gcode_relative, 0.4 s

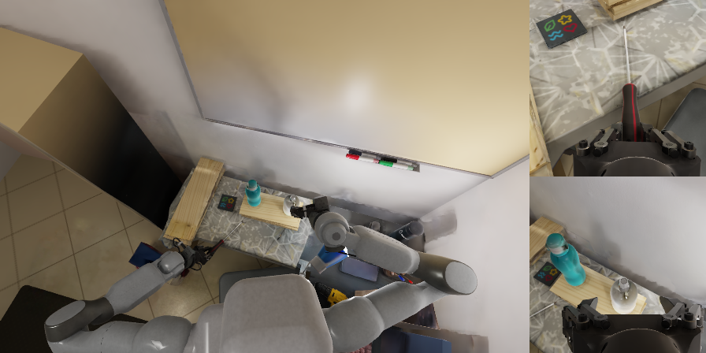R 417 -204 358, 56 10 -82, 17 -99 0, 89. L 340 219 19, 33 -42 -84, -78 -62 0, 25. Camera 79 -35 1342, 43 -3 -90, -10 -100 -2

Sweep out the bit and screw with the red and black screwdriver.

T2 G91 G1 X26.1 Y-33.0 Z-5.0 A1.3 B0.5 C1.6 S0.0
